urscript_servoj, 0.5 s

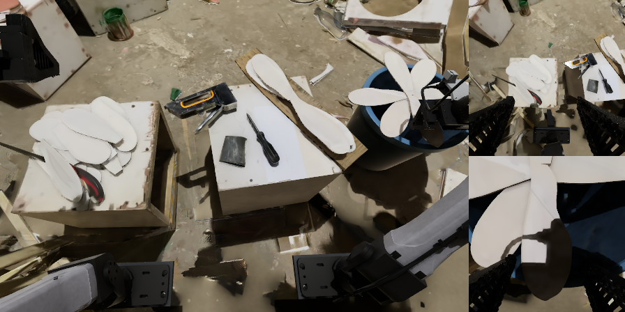R joints -45 136 106 -56 -9 -44, 350 -546 -9, 16 5 -99, -2 -100 -5, 93. L joints 13 76 98 -84 7 10, 274 274 307, 47 -1 -88, 1 -100 1, 94. Camera 43 7 545, 39 -3 -92, -4 -100 2
servoj([-0.7849, 2.3750, 1.8531, -0.9712, -0.1510, -0.7685]) # right
rq_move(4) # right
servoj([0.2226, 1.3343, 1.7180, -1.4635, 0.1158, 0.1710]) # left
rq_move(0) # left

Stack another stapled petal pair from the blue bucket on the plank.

servoj([-0.7847, 2.3750, 1.8509, -0.9610, -0.1510, -0.7629]) # right
rq_move(17) # right
